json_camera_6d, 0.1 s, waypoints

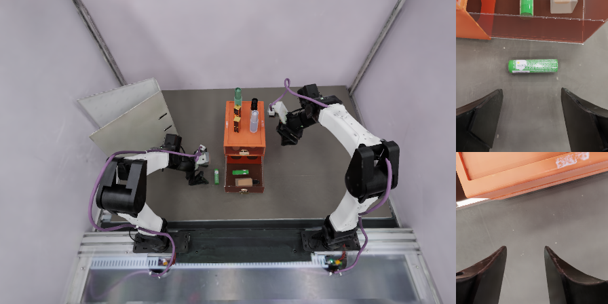R 218 -56 925, -53 28 80, 30 -82 48, 44. L -89 88 975, 84 23 49, 6 86 -51, 69. Camera 924, -4 -51 -86
{"right": {"position": [0.218, -0.056, 0.925], "rotation": [-0.796, -0.494, -0.350, 0.301, -0.824, 0.480], "gripper": 0.044}, "left": {"position": [-0.089, 0.088, 0.975], "rotation": [0.542, -0.453, -0.708, 0.059, 0.861, -0.505], "gripper": 0.069}}

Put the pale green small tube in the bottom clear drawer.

{"right": {"position": [0.217, -0.056, 0.925], "rotation": [-0.796, -0.496, -0.348, 0.301, -0.823, 0.482], "gripper": 0.045}, "left": {"position": [-0.075, 0.093, 0.984], "rotation": [0.557, -0.461, -0.691, 0.060, 0.852, -0.520], "gripper": 0.082}}
